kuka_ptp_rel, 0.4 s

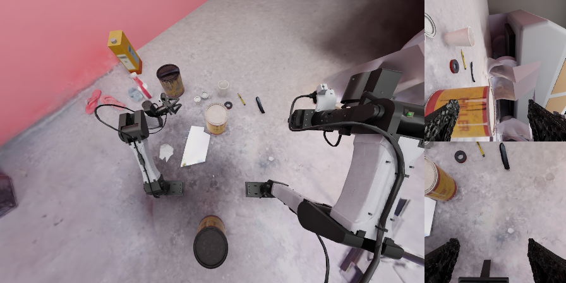R joints -13 78 99 -85 -6 -12, 277 -325 488, 44 0 -90, -1 -100 -1, 76. L joints 14 148 78 65 71 -78, 534 245 229, 53 -85 -2, -9 -8 99, 75. Camera 64 0 907, 29 2 -96, 2 -100 -2

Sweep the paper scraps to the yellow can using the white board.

R: PTP_REL {A1 8.14, A2 -1.11, A3 -11.13, A4 7.09, A5 0.05, A6 -0.93}
R: GRIP(0.0)
L: PTP_REL {A1 -0.84, A2 -3.12, A3 -4.53, A4 -16.23, A5 -0.01, A6 29.62}
L: GRIP(0.0)
